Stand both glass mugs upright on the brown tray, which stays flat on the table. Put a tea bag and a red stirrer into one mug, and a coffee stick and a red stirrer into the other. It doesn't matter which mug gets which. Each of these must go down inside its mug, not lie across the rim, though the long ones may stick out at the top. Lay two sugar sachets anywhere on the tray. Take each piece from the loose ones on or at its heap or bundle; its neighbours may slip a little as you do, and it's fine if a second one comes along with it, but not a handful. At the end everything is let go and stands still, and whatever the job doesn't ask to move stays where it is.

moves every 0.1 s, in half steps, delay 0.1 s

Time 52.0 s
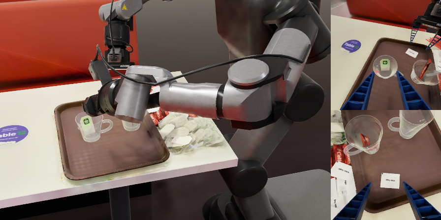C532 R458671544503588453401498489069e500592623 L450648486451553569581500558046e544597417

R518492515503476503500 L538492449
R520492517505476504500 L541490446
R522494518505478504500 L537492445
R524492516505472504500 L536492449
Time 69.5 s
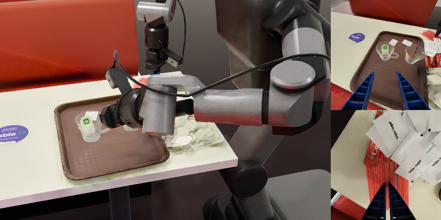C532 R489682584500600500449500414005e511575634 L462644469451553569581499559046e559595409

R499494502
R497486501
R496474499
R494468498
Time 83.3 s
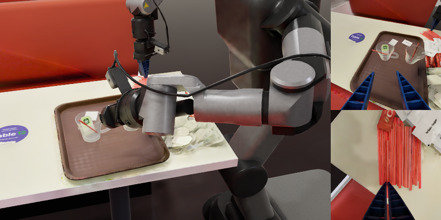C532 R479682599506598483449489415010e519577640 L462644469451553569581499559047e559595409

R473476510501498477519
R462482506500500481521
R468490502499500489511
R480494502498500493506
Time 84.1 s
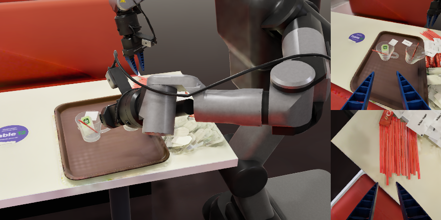C532 R472678603525596485449500414038e512585635 L462644469451553569581499559047e559595409

R489498501
R494500498e491490495
R498500499e494488498
R497498501
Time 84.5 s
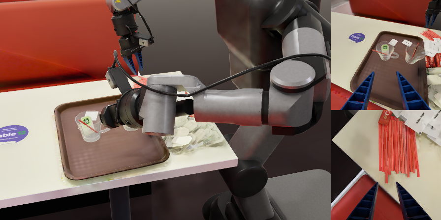C532 R471678603527595485449501414038e510586634 L462644469451553569581499559047e559595409

hold
hold
hold
hold
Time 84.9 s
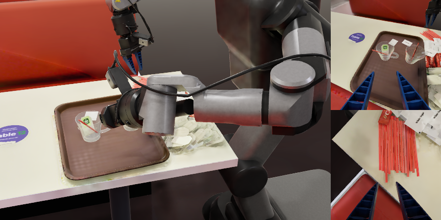C532 R471678603527595485450501414038e510585634 L462644469451553569581499559047e559595409

hold
hold
hold
R500504500500500500477
R502508501500500500477
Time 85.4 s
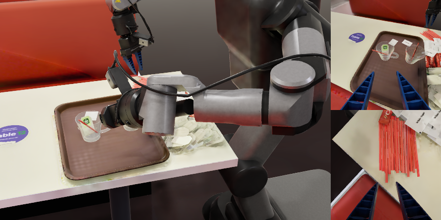C532 R471678603527595485450500414030e510586634 L462644469451553569581499559047e559595409

R502512501500500500486
R504510501
R504510501
R504512501
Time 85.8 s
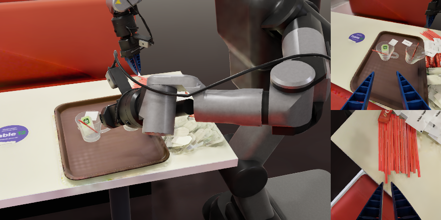C532 R471680602526595485450500414016e510586633 L462644469451553569581499559047e559595409

R504514501e495492496
R506514500e495490496
R504510501
R505510497
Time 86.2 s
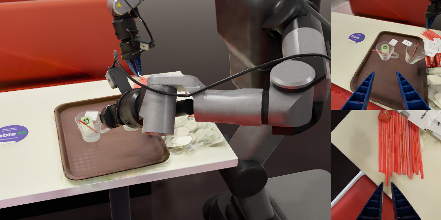C532 R472682603526595485450500414016e509586633 L462644469451553569581499559047e559595409

R505506497
R504508499
R504510499
R504512499
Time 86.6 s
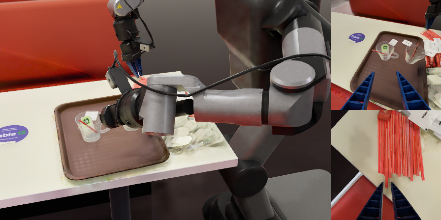C532 R472683602526595485450500413016e509586633 L462644469451553569581499559047e559595409

R504510501
R501508503
R501508503
R500500500
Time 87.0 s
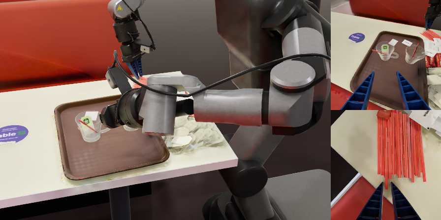C532 R472685602527595485450500414016e509587633 L462644469451553569581499559047e559595409

hold
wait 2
R500500500500500500484
R500500500500500500484
R500500500500500500495
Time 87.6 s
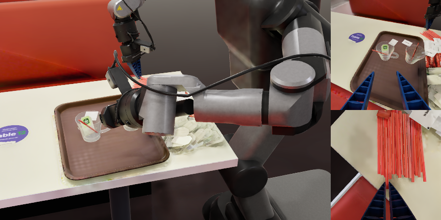C532 R472685602527595485450500414005e509587632 L462644469451553569581499559047e559595409

R500500500500500500495
R494500504500500500495
R489498507
R479494512
R472490514
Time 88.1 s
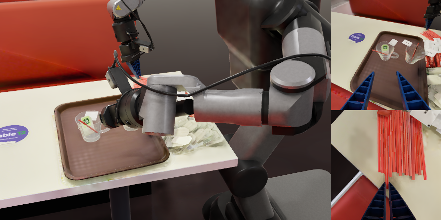C532 R471684603527595485450501413005e508587632 L462644469451553569581499559047e559595409

R473478512
R478468508e489478494
R486452504e496464501
R492440506
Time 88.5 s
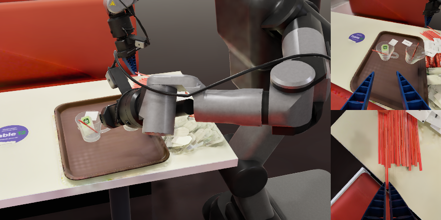C532 R467679605527595485450501414005e507585631 L462644469451553569581499559047e559595409

R497460501
R498486499
hold
hold
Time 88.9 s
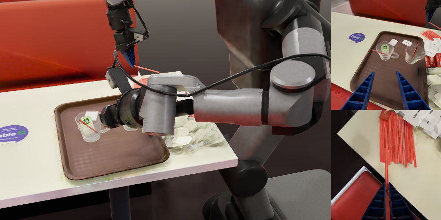C532 R466674606526595485450500413005e507581632 L462644469451553569581499559047e559595409

R492484485498496506495
R486470472496490513495
R474450451492482523495
R469436441491478527495
R468432432488476530495
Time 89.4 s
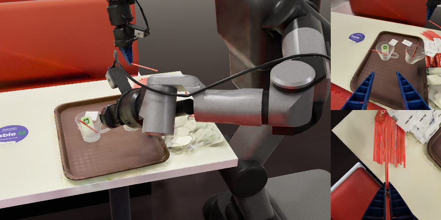C532 R462665597516597483460490409005e510576633 L462644469451553569581499559047e559595409

R470434433489476532495
R474438432490476530495
R475438429490476530495
R476444427490476530495
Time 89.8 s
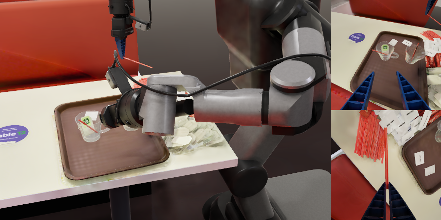C532 R456652583498597476479476405005e513571635 L462644469451553569581499559047e559595409

R480446426490476530495
R485452430491478528495
R488458435491480527495
R491470451494486519495
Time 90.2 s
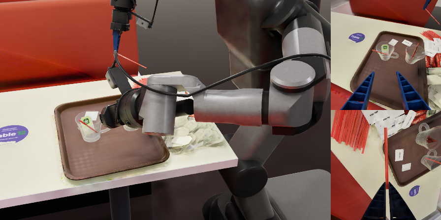C532 R453643568482593468500468405005e514568635 L462644469451553569581499559047e559595409

R494472449494484519495
R493470439492482523495
R496476448494484519495
R499478447494484519495
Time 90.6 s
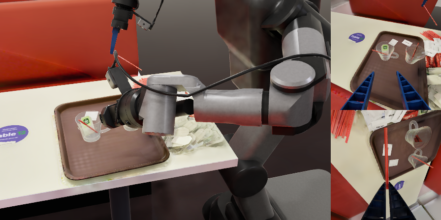C532 R451638558474589462515464408005e513568635 L462644469451553569581499559047e559595409

R498476436492482523495
R502480444494484519495
R504486444494484519495
R505484434492482523495
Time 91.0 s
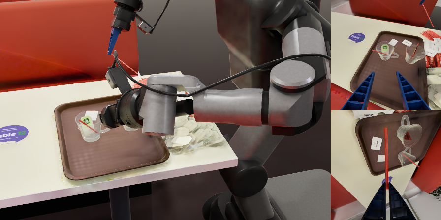C532 R451634547465582455530464412005e512569634 L462644469451553569581499559047e559595409

R509488442494484517495
R511490442494486517495
R508490433491484520495
R512492439492482516495e480534489
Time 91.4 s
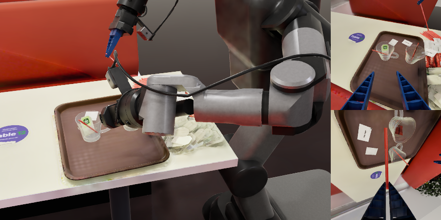C532 R452631534459574446545465418005e508572632 L462644469451553569581499559047e559595409

R511494441494484517495e479538487
R509492434493484521495
R513494441492484516495
R513496441492484518495
